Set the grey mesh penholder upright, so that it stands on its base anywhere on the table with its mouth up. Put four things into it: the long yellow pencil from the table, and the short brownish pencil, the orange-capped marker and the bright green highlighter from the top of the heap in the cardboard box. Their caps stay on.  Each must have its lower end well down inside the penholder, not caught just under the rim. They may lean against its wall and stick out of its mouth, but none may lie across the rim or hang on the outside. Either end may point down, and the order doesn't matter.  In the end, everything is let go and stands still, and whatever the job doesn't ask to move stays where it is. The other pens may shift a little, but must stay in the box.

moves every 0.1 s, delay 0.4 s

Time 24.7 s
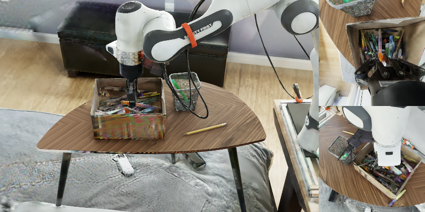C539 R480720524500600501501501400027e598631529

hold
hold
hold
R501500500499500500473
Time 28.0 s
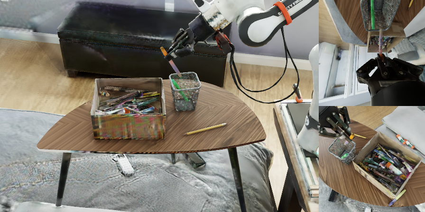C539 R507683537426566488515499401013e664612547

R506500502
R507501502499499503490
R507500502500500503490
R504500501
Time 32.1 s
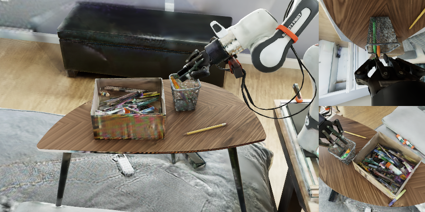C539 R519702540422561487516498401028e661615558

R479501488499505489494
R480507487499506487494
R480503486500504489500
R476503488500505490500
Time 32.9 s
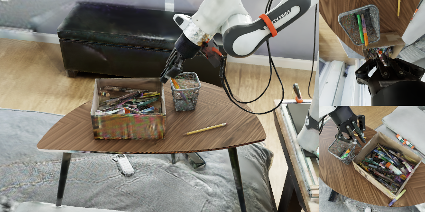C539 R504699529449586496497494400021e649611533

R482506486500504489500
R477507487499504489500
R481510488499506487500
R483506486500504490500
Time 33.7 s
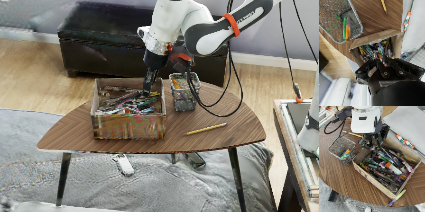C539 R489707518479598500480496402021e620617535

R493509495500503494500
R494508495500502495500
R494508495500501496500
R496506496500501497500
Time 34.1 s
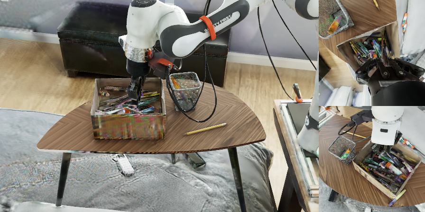C539 R482712514493600500473498404021e605625535

R498502497
R500503498
R500505499
R500505499
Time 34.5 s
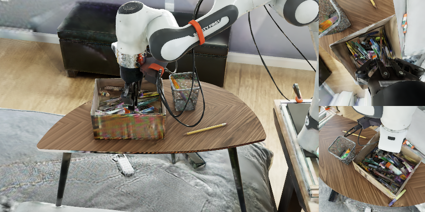C539 R480716513499600500470500405021e598630535

R499503499
R500501499
R500501499
R500502499
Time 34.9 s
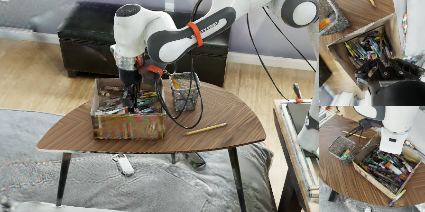C539 R480718513500600500470500405021e597631535

R500501499
R500501498
hold
hold
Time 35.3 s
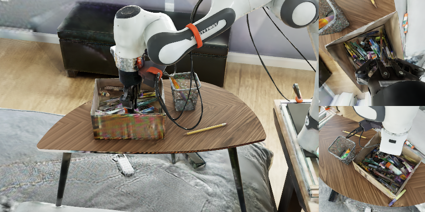C539 R480719513500600500470500405021e596632535

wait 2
R499500499500500500479
R499501498500500500479
R499501498500500500482
R500501499500500500492
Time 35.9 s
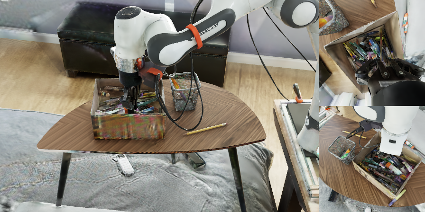C539 R480719512500600500470500405021e596632535

R500500500500500500494
R500500500500500500494
R496487501500499502494
R492475503500498504494
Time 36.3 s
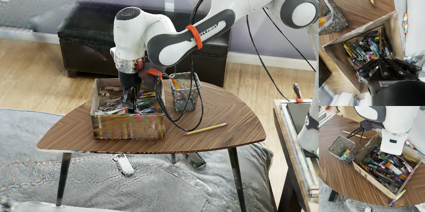C539 R480719512500600500470500405007e596632535

R491460505501495511494
R494457506501492515494
R503458508501491518494
R509461509501492517494
R521467512501492517494
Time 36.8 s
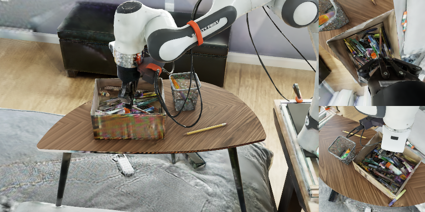C539 R477712512495600501472499404007e599630535

R530473513501491517494
R536484515500492516494
R535491515500493515494
R526497511500494511494
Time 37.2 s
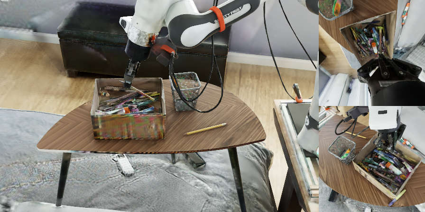C539 R477694516470595501485496401007e615619535

R526497512501495511494
R528496512501494513494
R528497512500494512494
R530498512500494511494
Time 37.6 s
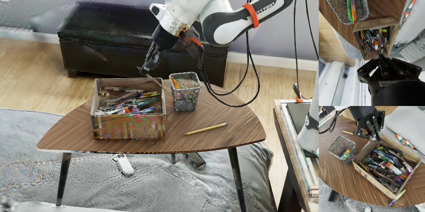C539 R490687522450587497497495400007e639612533

R524496512500494511494
R525497513501495511494
R517501506500497506494
R511499504500497505494
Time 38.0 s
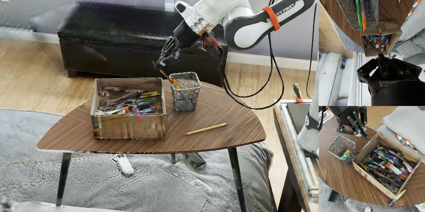C539 R500685527437577494505496400007e654611533

R509497505500497505494
R513499507500497505494
R513499504500498504494
R508499503500498504494
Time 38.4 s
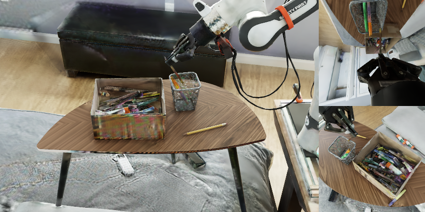C539 R508684531428569490512498401007e664612538

R507500503501498503494
R507499503500498503494
R507498504
R507499503500498503494
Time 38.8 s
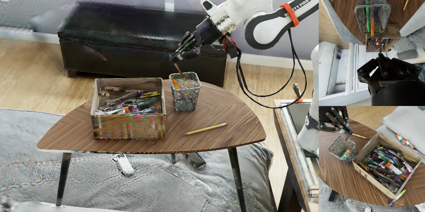C539 R512683534424564488515499401007e669613543

R504500501
R502500500
hold
hold
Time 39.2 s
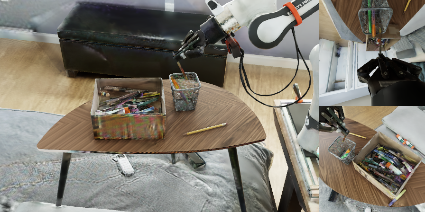C539 R514682535422561487517500401007e671614546

hold
hold
R502515500
R504530500
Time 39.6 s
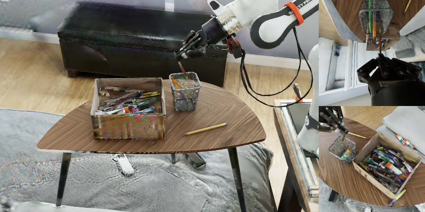C539 R515682536421560486518500402007e672614549

R504536500
R503532500
R503527501
R503527501
R502521499
R501516500
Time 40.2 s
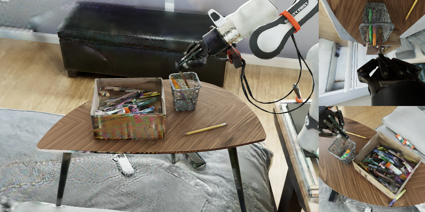C539 R516693536422561486518500402007e667614553

R501512501
R501511500
R500509499
R499505499
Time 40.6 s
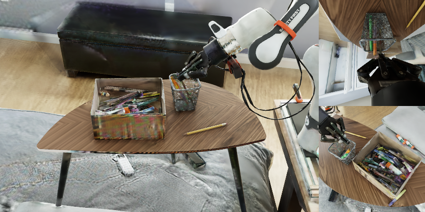C539 R518703536422560486518500402007e660614559

R500505500
R500506500
R501507499
R500506499
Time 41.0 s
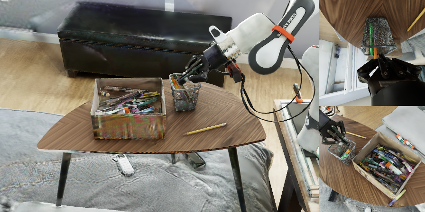C539 R518707536422560486518500402007e656615562

R500505499
R500503500
hold
hold
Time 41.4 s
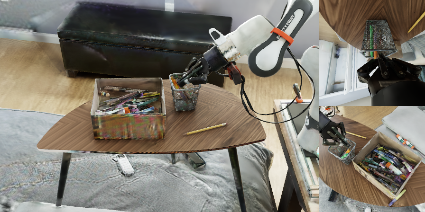C539 R518709536422560486518500402007e654615563

hold
R500500500500501500521
R500500500500501500521
R501499500500500500520
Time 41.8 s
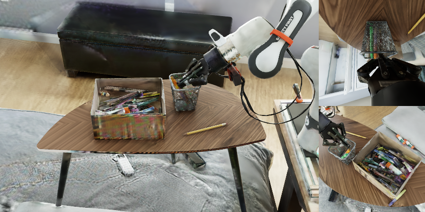C539 R518710536422560486518500402007e653615563

R501497500500500500510
R505484500501499497500
R509473498501499495500
R513473489503498488500
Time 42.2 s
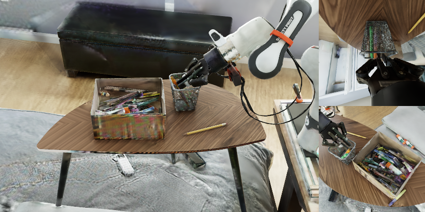C539 R518710536421560486517500402022e654615562

R515483479505497483500
R515497470506497479500e525500431
R515499467506497478500e516502444
R515504470506498478500
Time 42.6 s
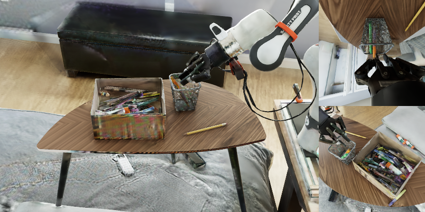C539 R520703535424564486519501402027e662614555

R512508473506498481500
R509515475506497482500
R507517476505497482500
R506521479505498482500
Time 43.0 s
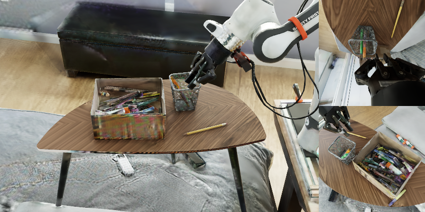C539 R526702524444582488524502403027e672614534

R505523481505498482500
R504526485505497482500
R503527488505497482500
R502528492505497482500
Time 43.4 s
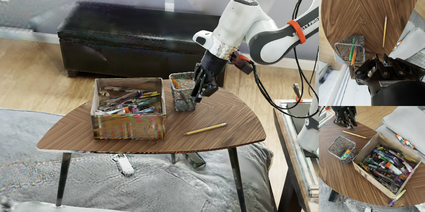C539 R531708514468595493529503404027e665613529

R501526494505497484500
R500516497503499490500
R499512499502499493500
R502511499502499494500
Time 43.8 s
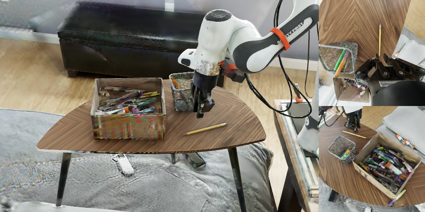C539 R534720508494600500533502406027e649611529

R500513499502499494500
R498511499501499496500
R500507499501499497500
R501504499
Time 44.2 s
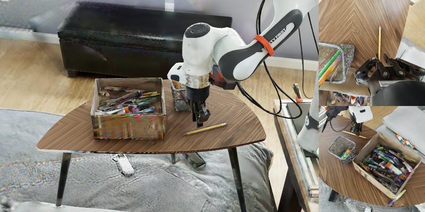C539 R534728507509600504536501407027e635613530

R500504499
R500505500
R500505500
R500505500
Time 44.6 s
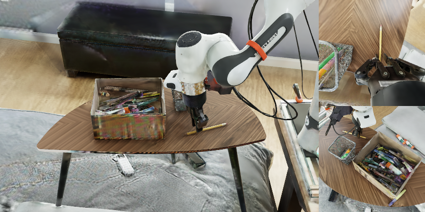C539 R534732507514599506537500407027e629614531

R499503499
R499502499
hold
R500501499
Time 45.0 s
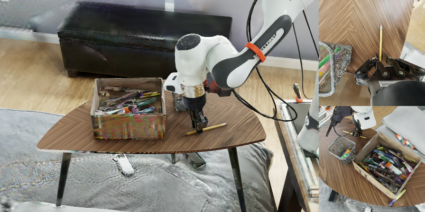C539 R534734507514599506537500407027e628614531

R500501499
hold
hold
hold
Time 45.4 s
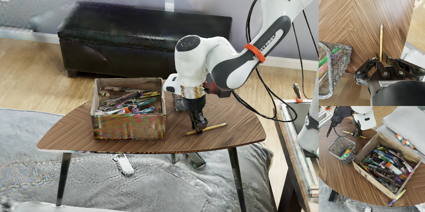C539 R534735507514599506537500407027e628614531

hold
R500501500500500500473
R500501499500500500473
R500501499500500500476
R500500500500500500486
R500500501500500500493
R500500501500500500493
R500488500499501502493
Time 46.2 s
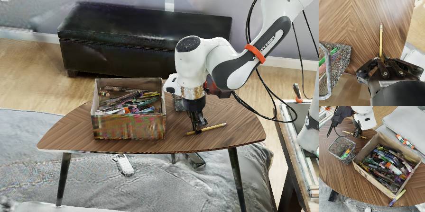C539 R534736506514599506537500407011e627614531

R500475500498501504493
R500461500497502511493
R502458501496502516493
R501459503495503518493
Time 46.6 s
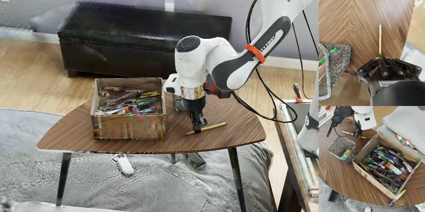C539 R534735506514599506537500407007e629614531

R501461504494503517493
R496460504494502517493
R496460505494502518493
R496461508495503518493
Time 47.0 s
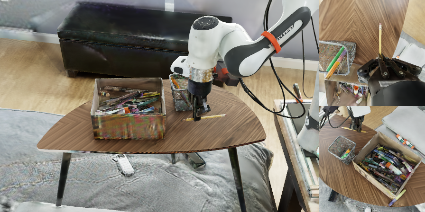C539 R533720507497600502534503406007e644612529

R495462510495503518493
R491465514495502518493
R489466516494502518493
R486470522494502517493
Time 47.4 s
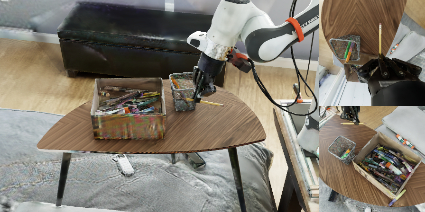C539 R530703509471596495529503404007e664613528

R484473524494502517493
R483482525495502516493
R485490522496502514493
R488494518497501511493
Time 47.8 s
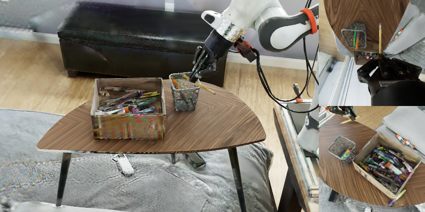C539 R526687516447584490524503403007e676615529

R492496510498500506493
R494498508498500505493
R493499508498501505493
R492501510498501506493
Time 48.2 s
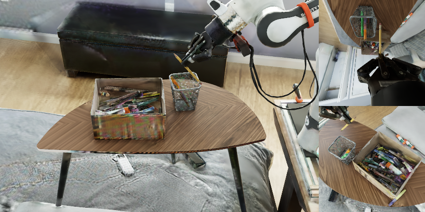C539 R519680526430570487520502402007e678616534

R494501507498500504493
R495499505499500504493
R496499506499500503493
R496500506499500503493
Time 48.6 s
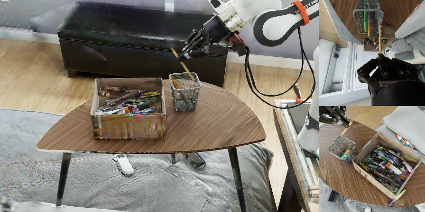C539 R516679530424564487518501402007e676615539

R496500505499500503493
R496499504499500503493
R498501501
hold
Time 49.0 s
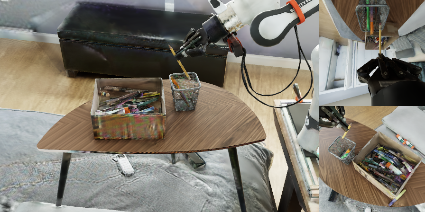C539 R514679533421560486518501402007e673614543

hold
hold
hold
R502514500
